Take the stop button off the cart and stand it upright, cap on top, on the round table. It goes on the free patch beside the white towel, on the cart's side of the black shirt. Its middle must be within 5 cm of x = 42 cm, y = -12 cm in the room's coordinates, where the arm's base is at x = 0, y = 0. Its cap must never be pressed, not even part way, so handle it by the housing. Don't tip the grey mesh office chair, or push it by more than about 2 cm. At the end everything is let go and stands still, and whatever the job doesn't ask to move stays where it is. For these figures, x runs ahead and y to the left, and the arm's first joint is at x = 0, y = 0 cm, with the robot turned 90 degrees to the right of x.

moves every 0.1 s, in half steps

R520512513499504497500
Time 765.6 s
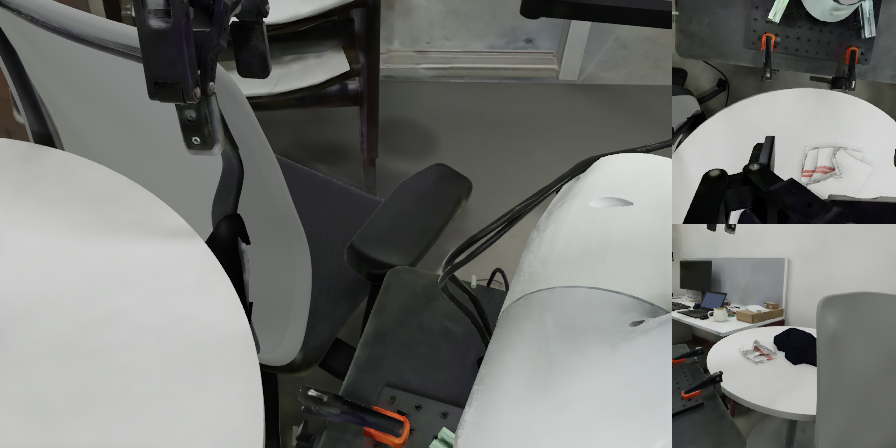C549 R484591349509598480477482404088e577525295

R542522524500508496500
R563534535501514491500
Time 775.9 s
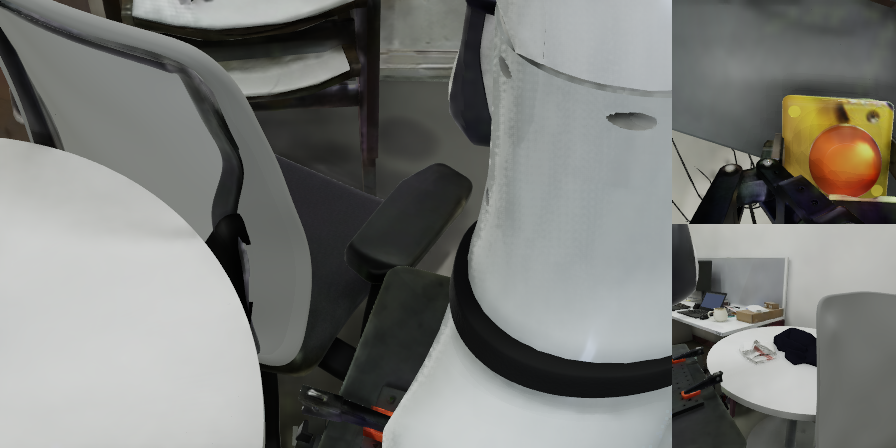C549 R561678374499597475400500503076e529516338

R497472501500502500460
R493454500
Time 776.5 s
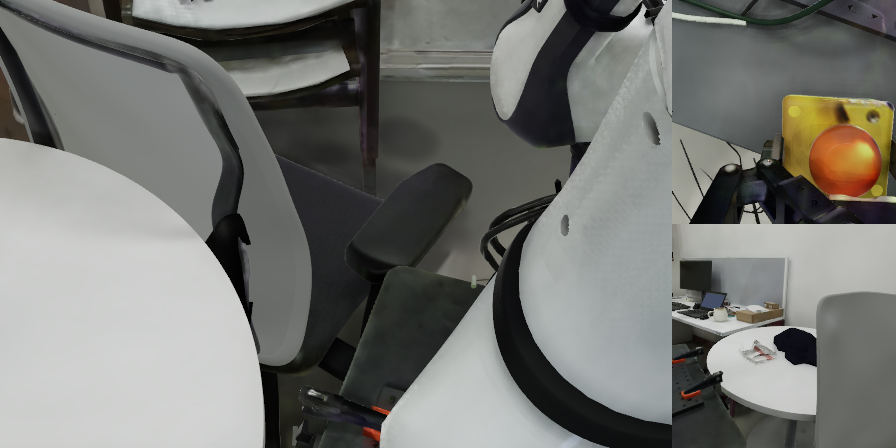C549 R560667373502596472400502500076e551514315

R473416509509508508490
R483444504506506501490
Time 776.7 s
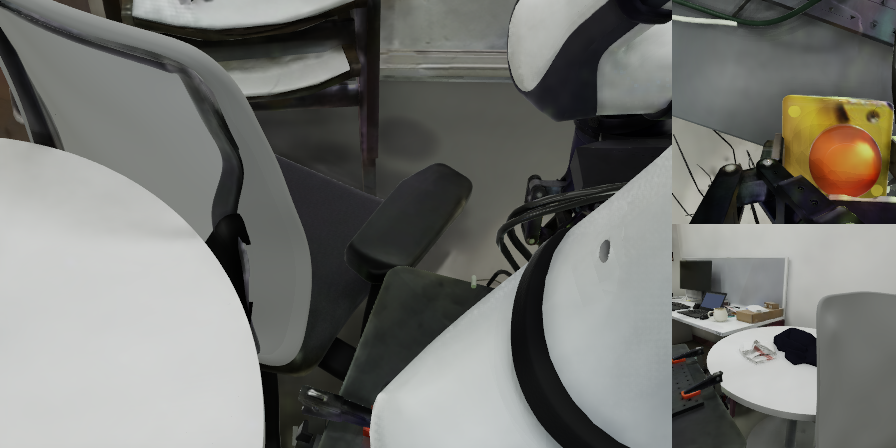C549 R558661374498597475400499502076e558515304

R492472497
R499486494498504496490
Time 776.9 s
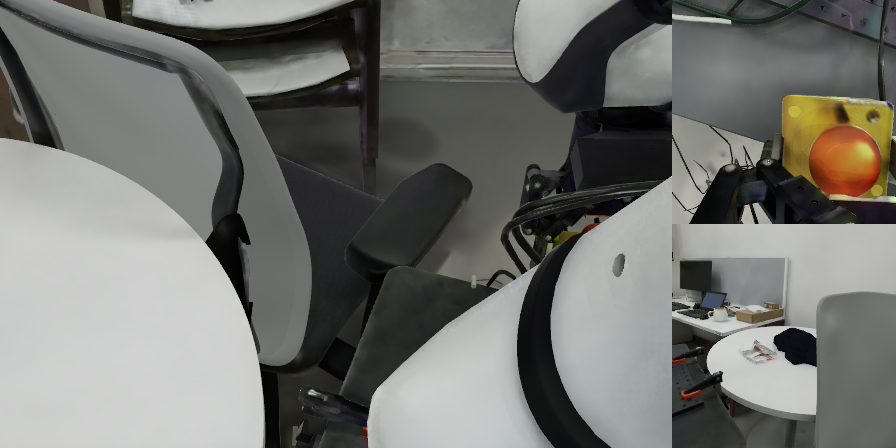C549 R556659374497597477400497502076e560516300

R504492493497504493490
R506492494497502493490
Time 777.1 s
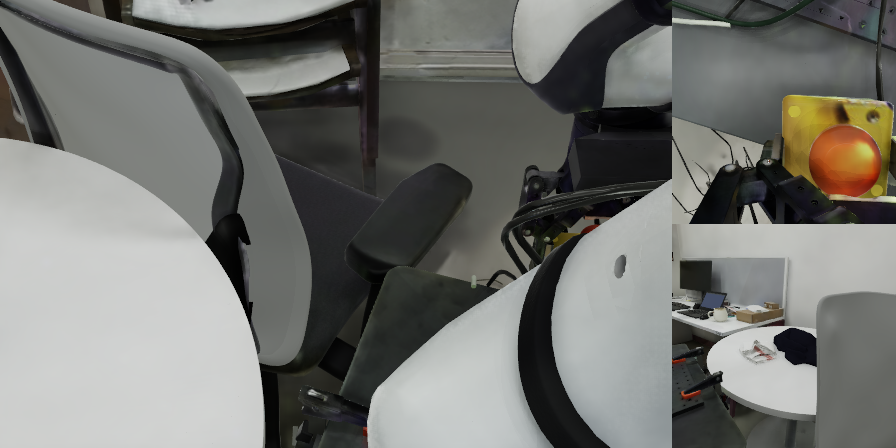C549 R556659374498597476400498503076e560516300

R507492497
R503494499
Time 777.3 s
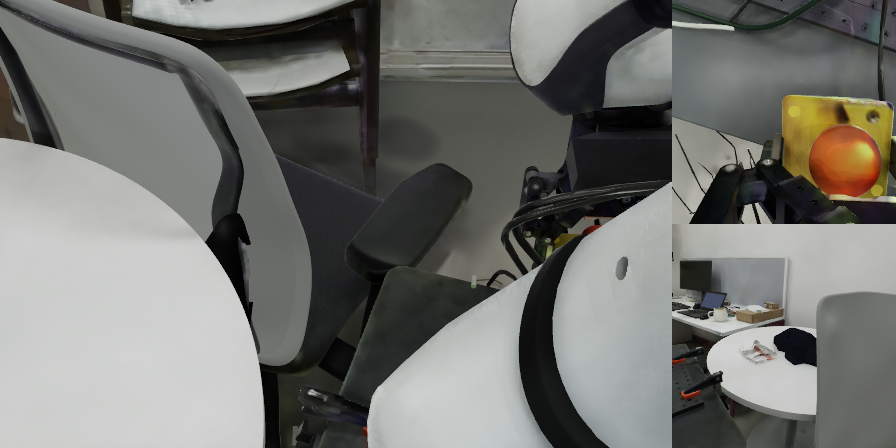C549 R557659373499597476400500503076e560516299

R502496501
R502496501
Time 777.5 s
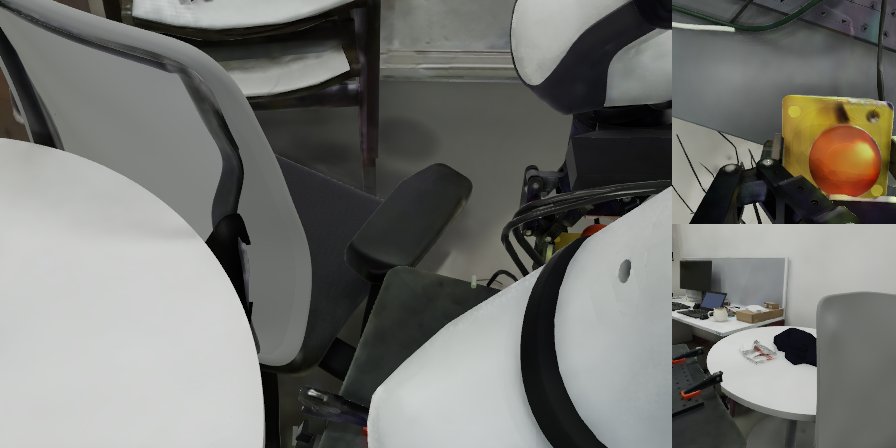C549 R557658373499597476400500503076e561517299

hold
hold
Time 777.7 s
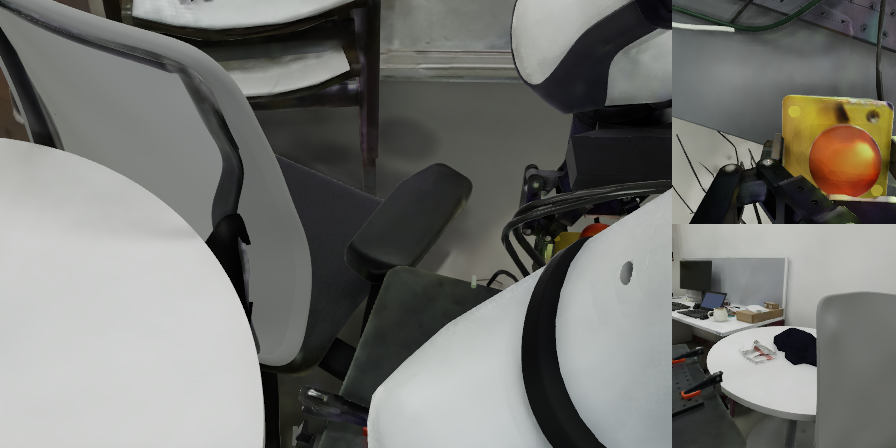C549 R557658373499597476400500503076e561517298

hold
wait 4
R477498500500488500490
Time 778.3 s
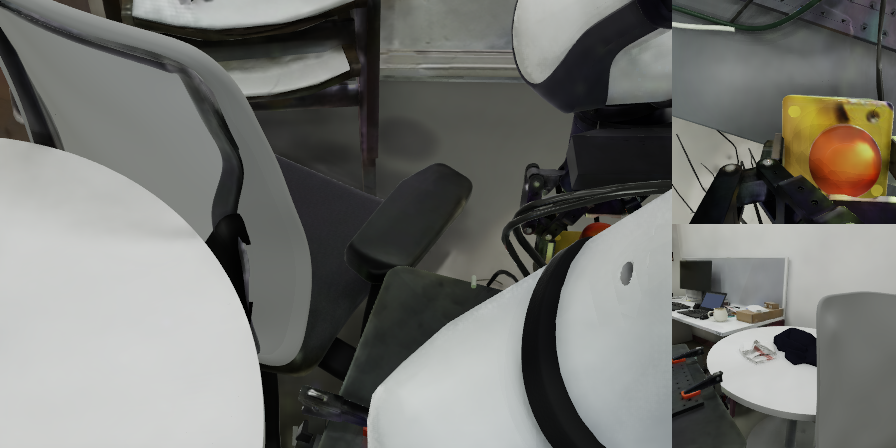C549 R557658373499597476400500503076e561517298

R449496499500476500490
R420494495499462502490
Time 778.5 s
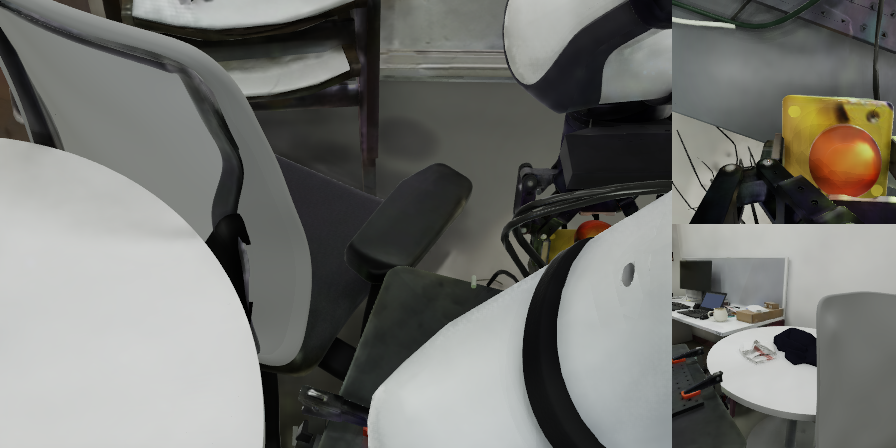C549 R554657374501597476400501498076e561517298

R399494492499452502490
R397494488498446503490
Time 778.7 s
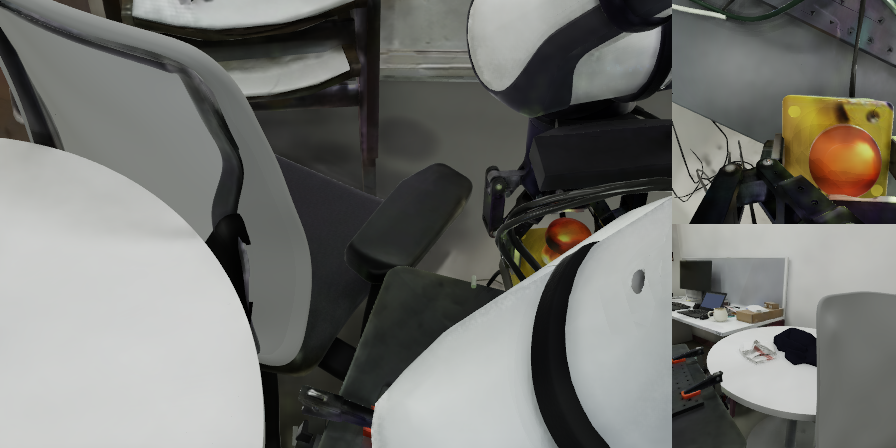C549 R547657374505597476401502487076e561517299

R398496486498442503490
R405498486500442504490
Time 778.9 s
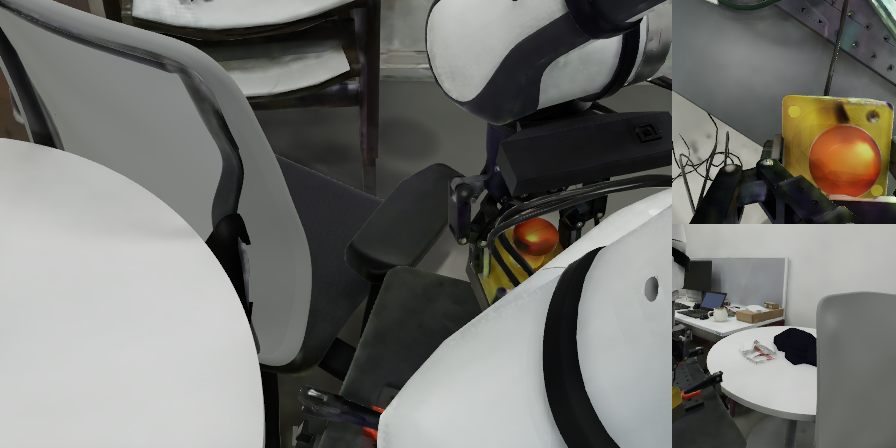C549 R540656373508597477403502474076e562517300

R408498485500442504490
R412500486498442503490
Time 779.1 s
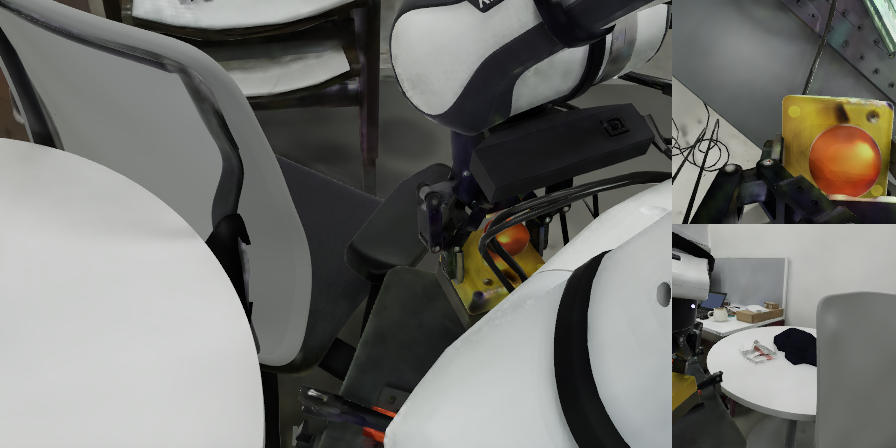C549 R534656373511597478408502461076e562517301

R412502486498442503490
R415504485498442503490e506500536
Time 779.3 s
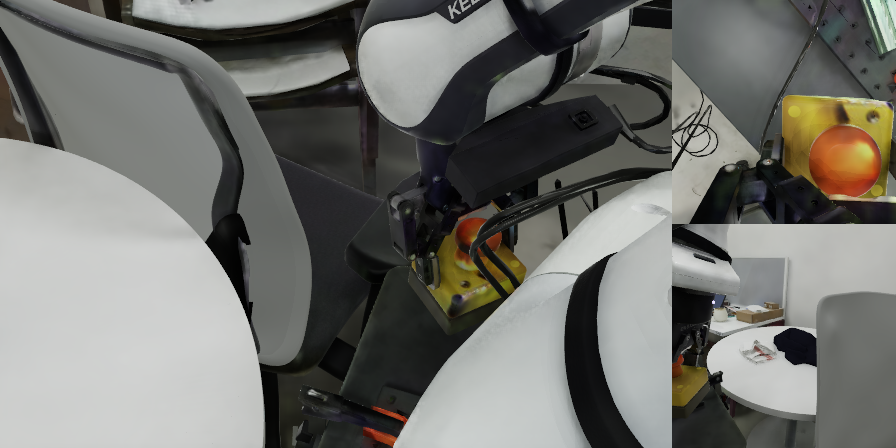C549 R528656372514597480414502449076e562517303

R415504485498442503490e501498540
R415506485498442503490
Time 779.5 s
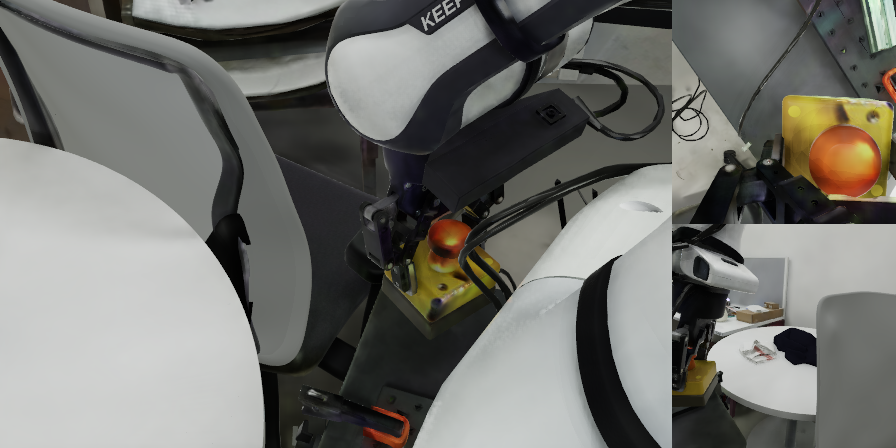C549 R522656372516597482421502438076e562517306

R414508487498440503490
R415510489496440502490
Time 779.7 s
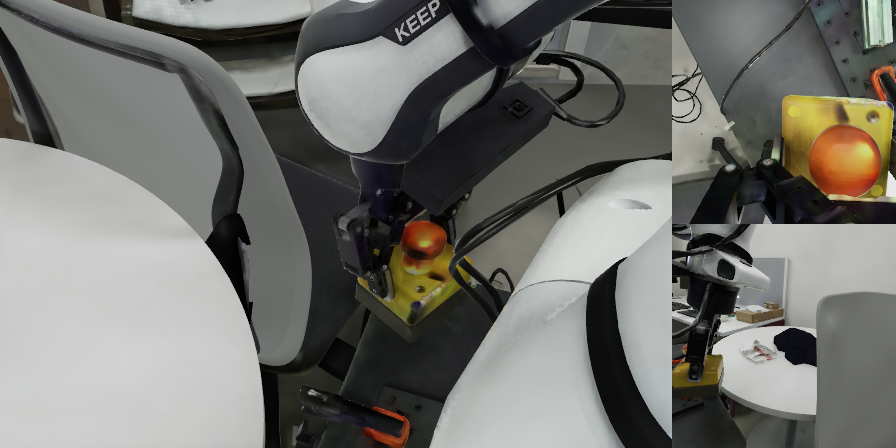C549 R516655371519597484431501428076e562517308

R414514491496440502490
R412518495497442501490
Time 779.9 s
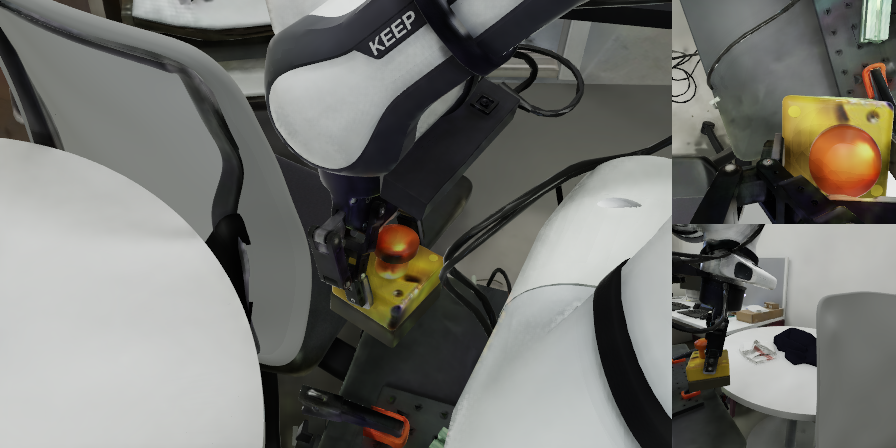C549 R510655370520597487442501419076e561516311

R408520500497442501490
R403522501497444501490
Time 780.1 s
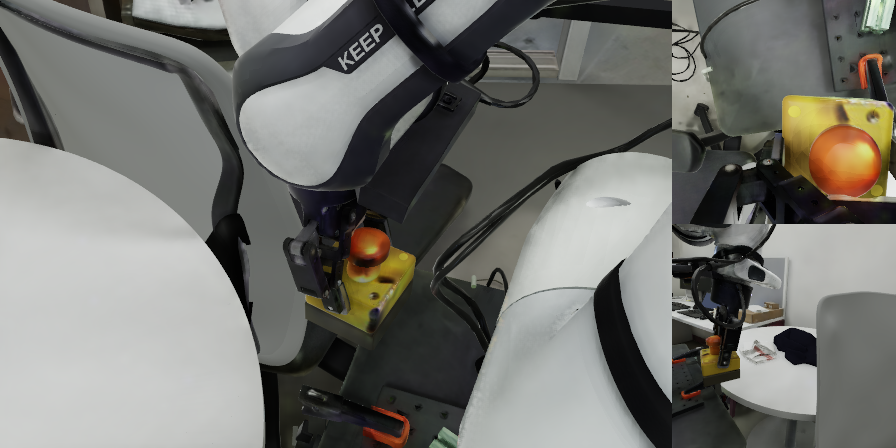C549 R504656369522597490454501411076e558515315

R400524502496444500490
R396528504497450498490
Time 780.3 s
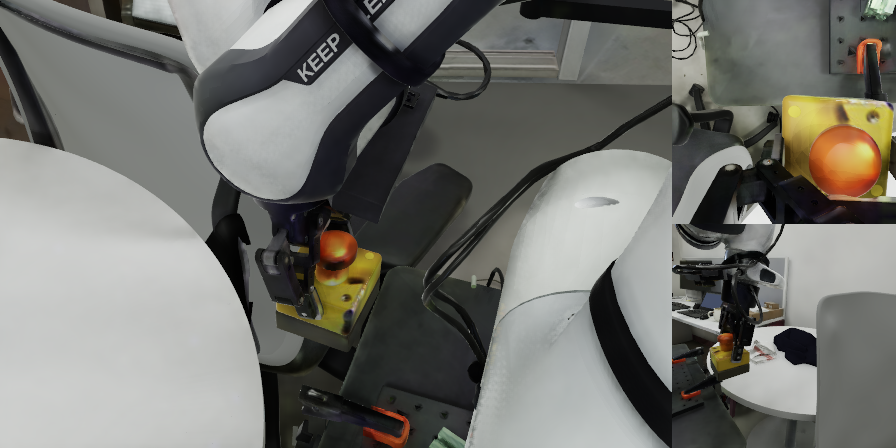C549 R497657369522597493466501406076e553514318

R395532506497456498490
R410532508498464499490
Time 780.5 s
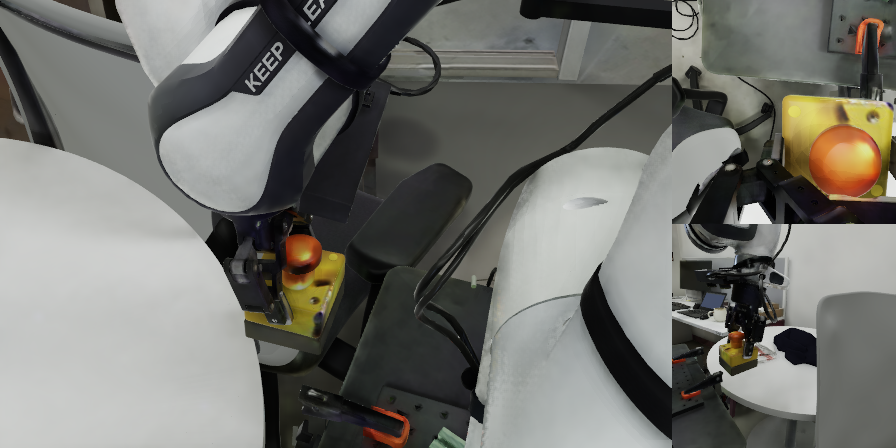C549 R489658368523597495476500403076e546513321

R411534511499476497490
R411538511499486497490
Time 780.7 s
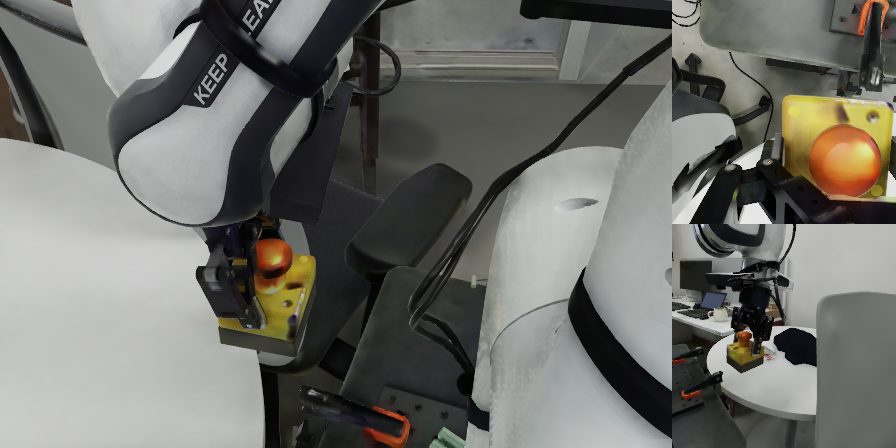C549 R483659368523597495481500402076e538512323

R404540511499492497490
R425536515499494497490
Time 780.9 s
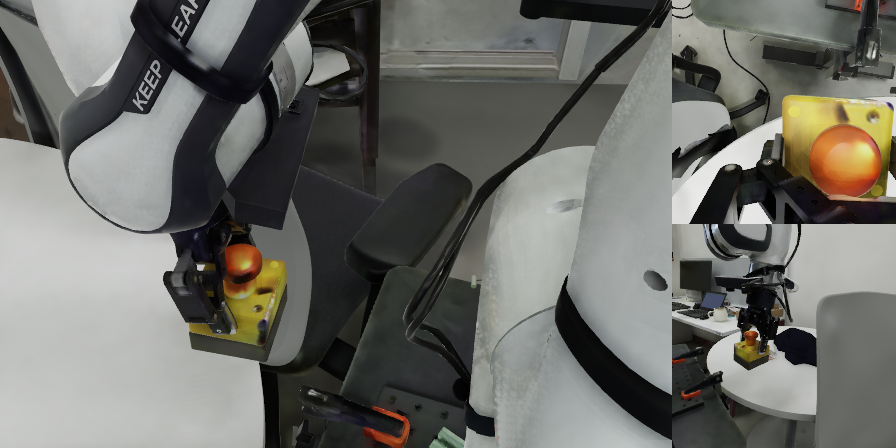C549 R477660368523597495482499402076e530512323

R426540517502494497490
R422546520
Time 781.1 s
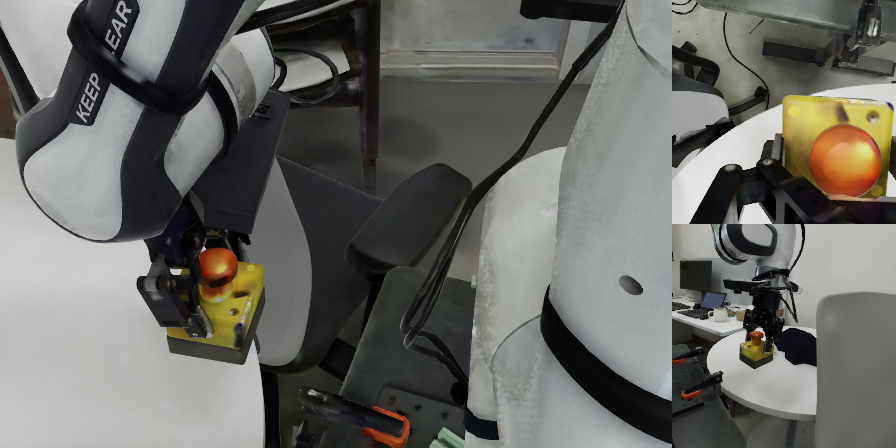C549 R472662368523597495482499402076e523513323

R413550519
R430544518
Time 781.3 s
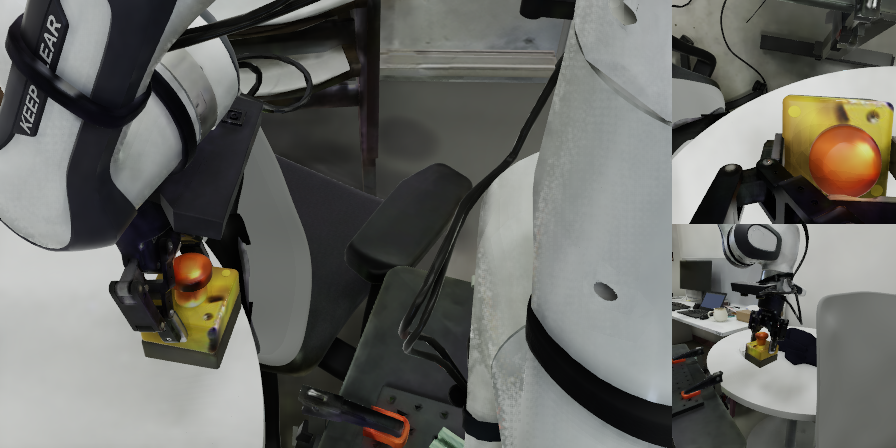C549 R466664368523597495482499402076e515514322

R431552521
R428560521
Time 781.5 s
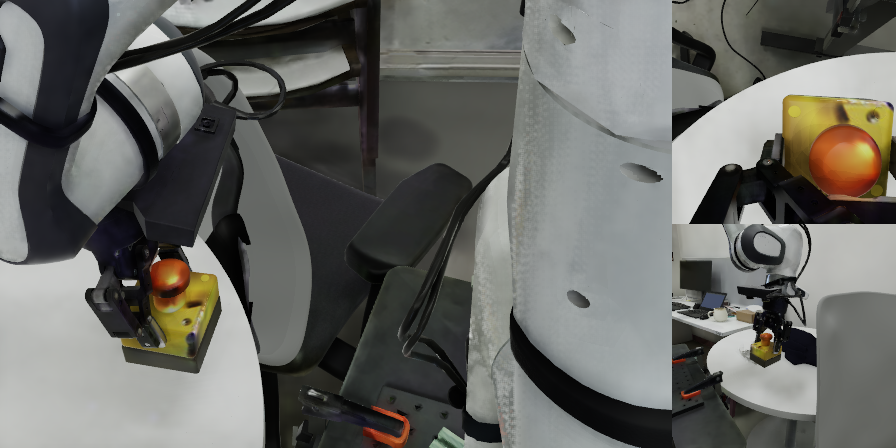C549 R461666368524597495482499402076e508516321

R420566523
R436558524
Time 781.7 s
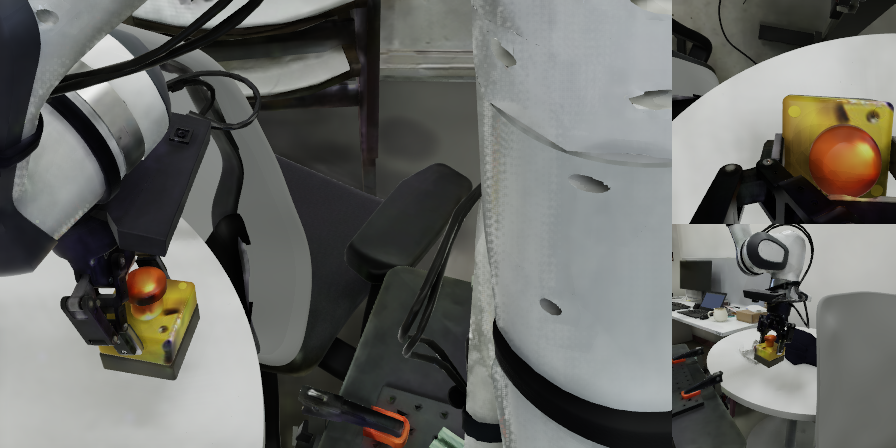C549 R455669368524597495483499402076e501518320

R444570526
R449578529
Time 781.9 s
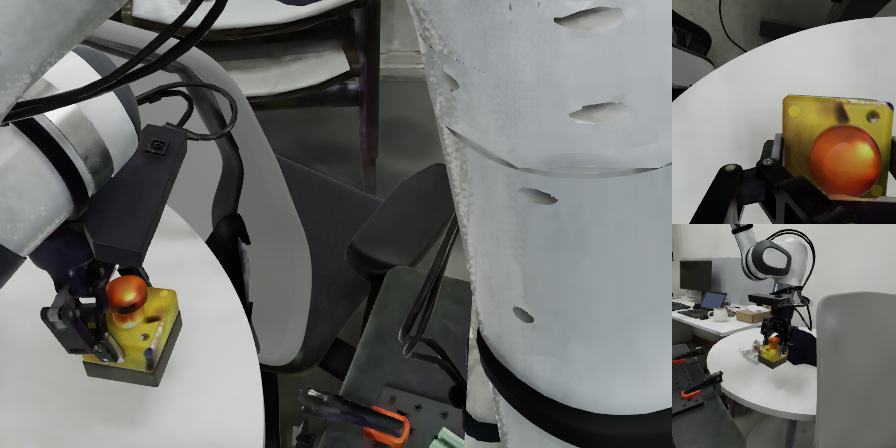C549 R451672368524597495483500401076e495521320

R452582529
R462572528
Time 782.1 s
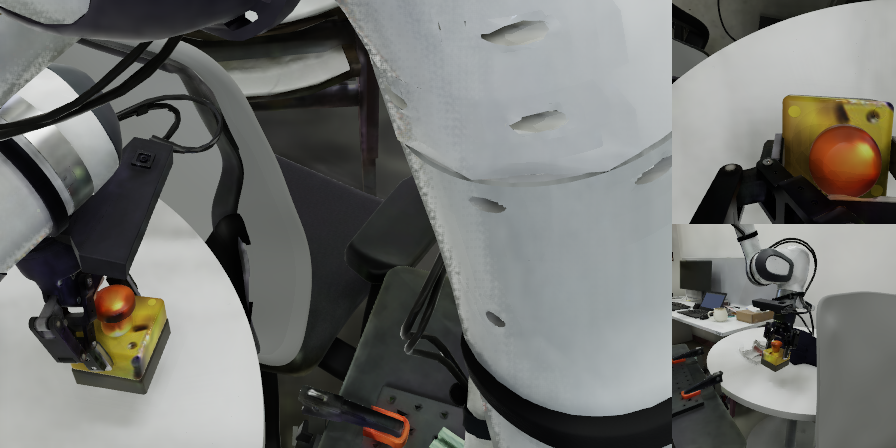C549 R448677369525597495483500401076e489524320

R473570525
R481566523
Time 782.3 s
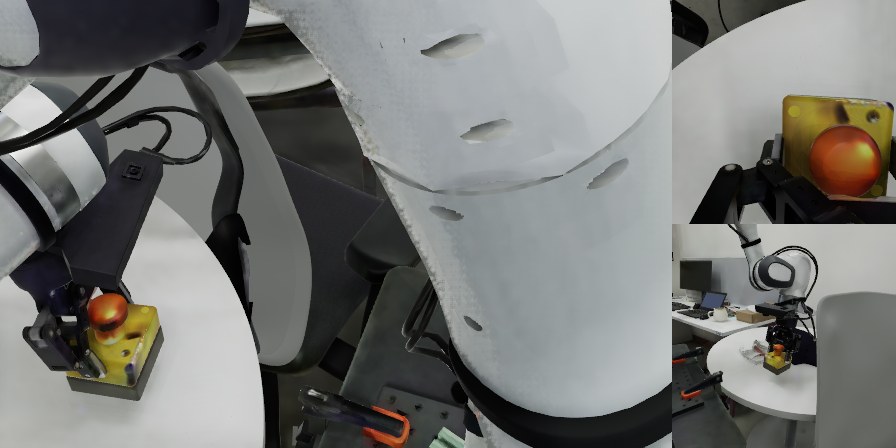C549 R446681369525597496483500401076e485527320

R485560521
R489554521
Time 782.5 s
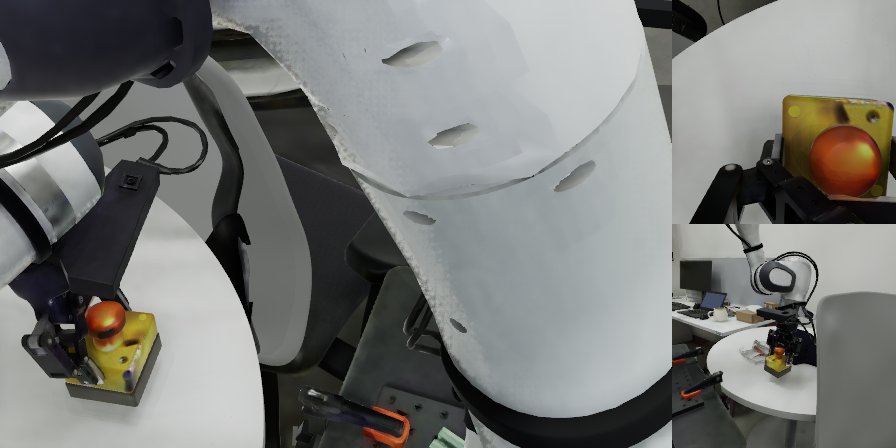C549 R445684370526597496483500401076e482529321

R491548518
R494540517
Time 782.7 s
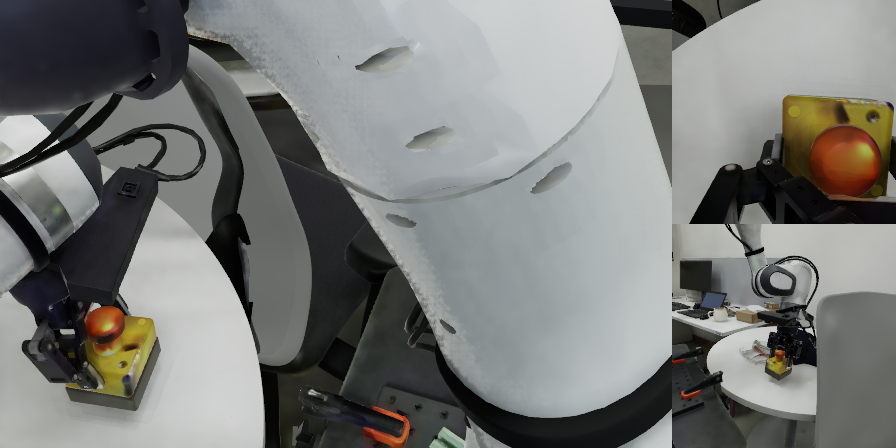C549 R444686370526597496483500401076e480531322

R497536517
R497534517
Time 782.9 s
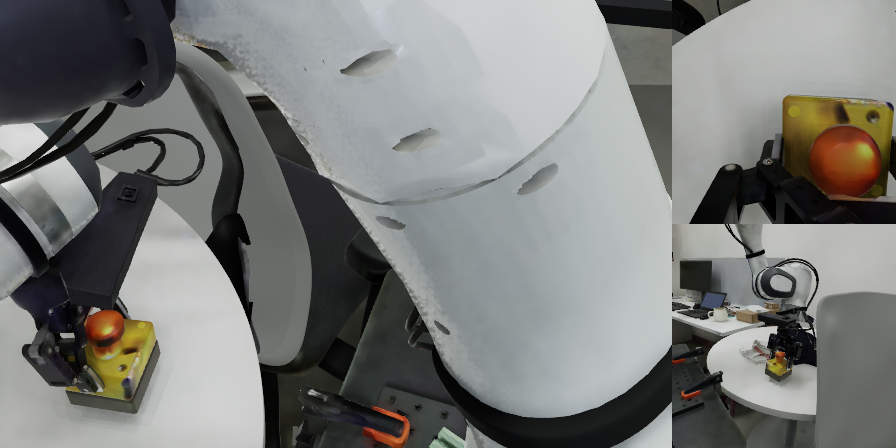C549 R444687370526597496484500401076e479532322

R499536516
R499534516
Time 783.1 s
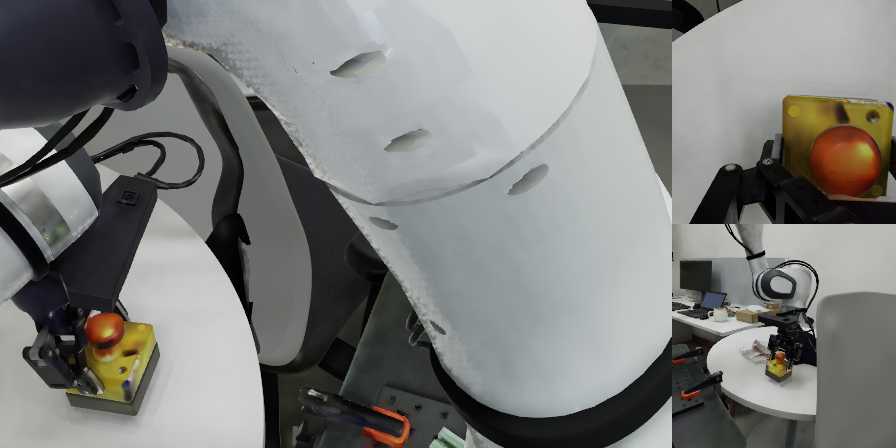C549 R444689370526597496483500401076e478533322

R499532516
R499526516
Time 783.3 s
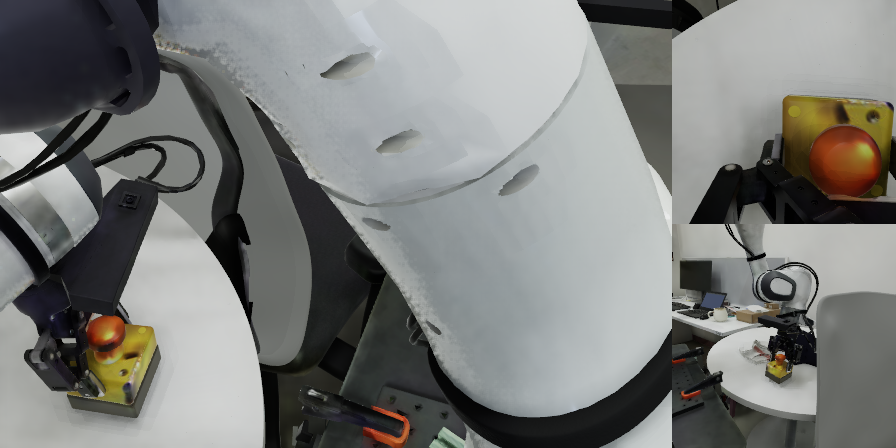C549 R444690370526597496484500401076e477534322

R500522514
R500520514
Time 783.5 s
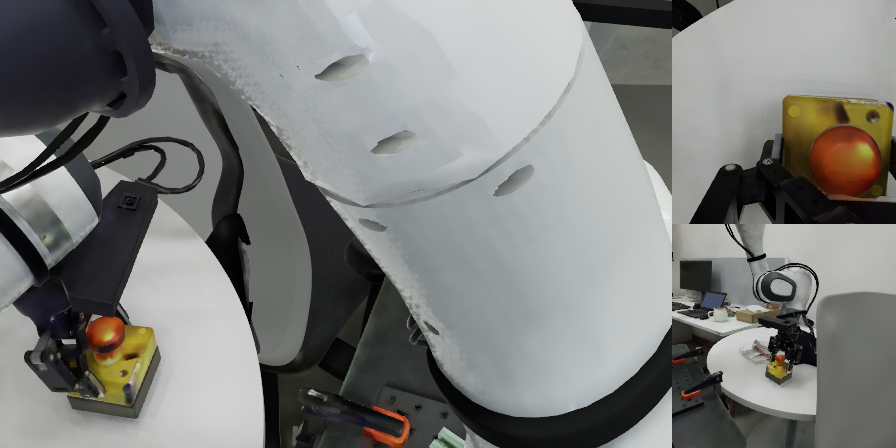C549 R443690370526597496484500401076e477534323

R500518514
R503516514
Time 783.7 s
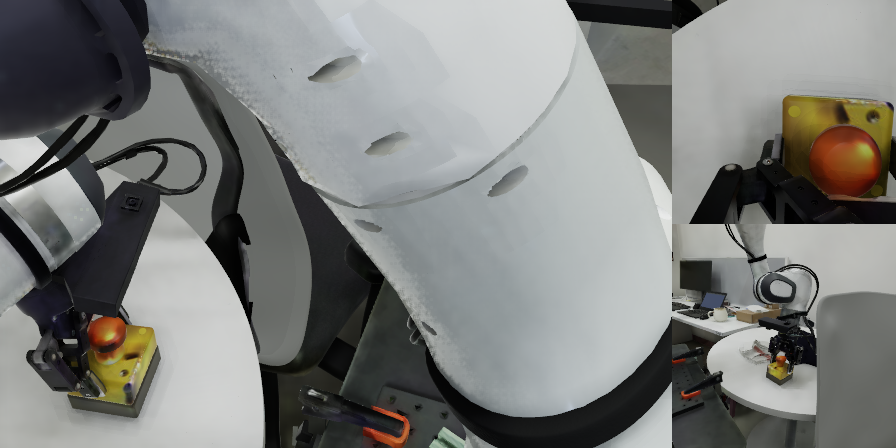C549 R443691371525597496484500401076e476535323

R504512509
R500506504
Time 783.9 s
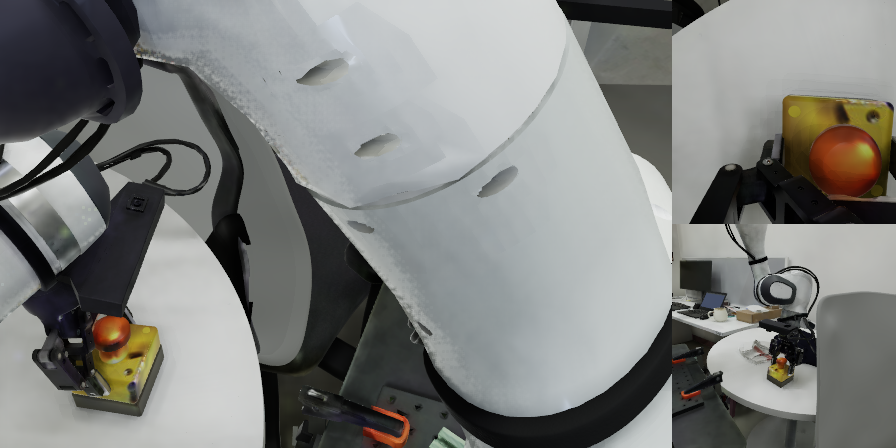C549 R444692372524597496484500401076e476535323

hold
hold
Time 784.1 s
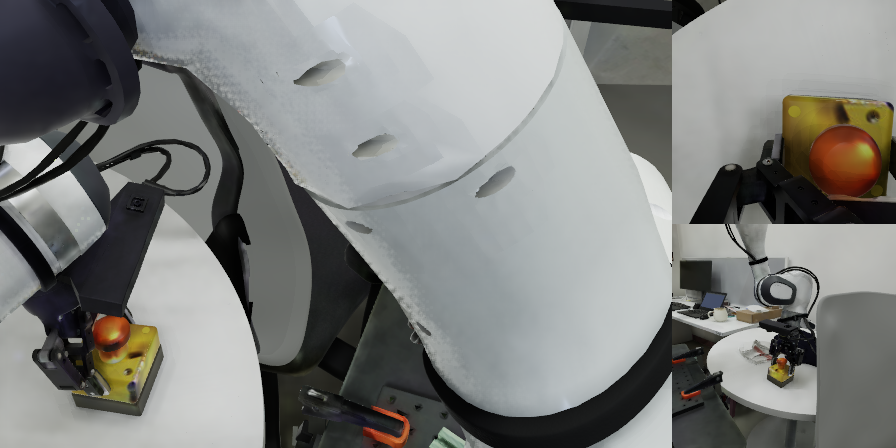C549 R444693372524597496484500401076e475536323

hold
hold
hold
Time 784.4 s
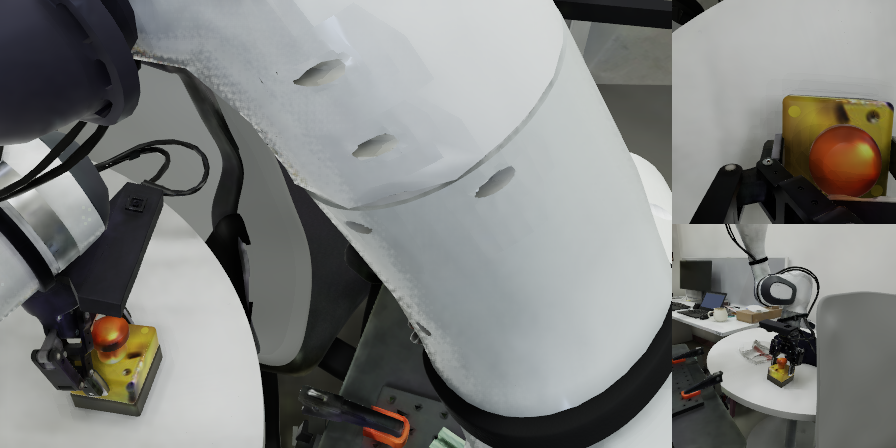C549 R443693372524597496484500401076e475536323

R501498498500502500514
R501498498500502500513
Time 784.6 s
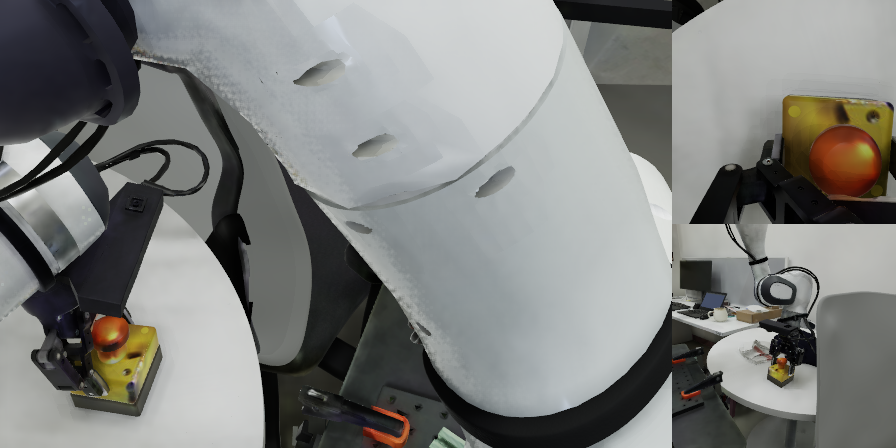C549 R443693372524597496484500401079e475536323

R501498498500500500513
R503498499500500500506
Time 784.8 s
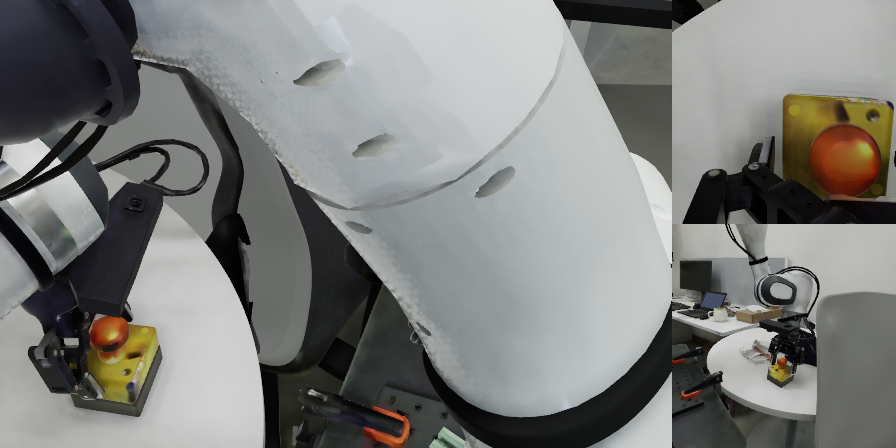C549 R443692372524597496484500401089e475536323

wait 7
R498478499
R493458500
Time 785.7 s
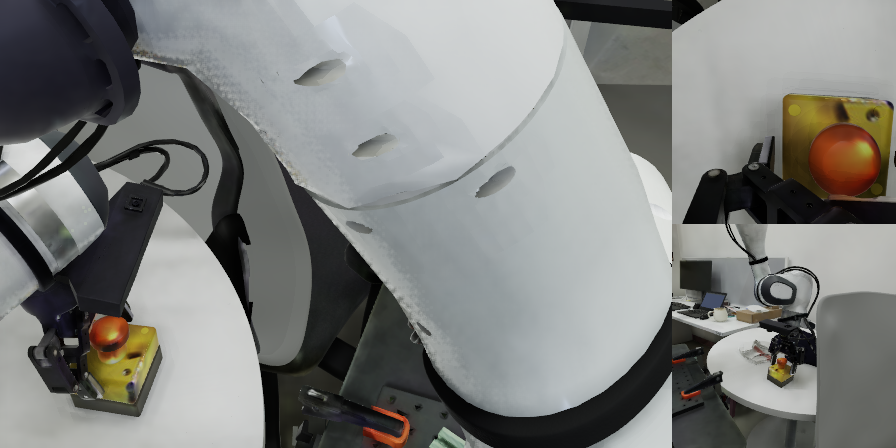C549 R443692372524597496484500401089e476535323

R485424502
R481396500
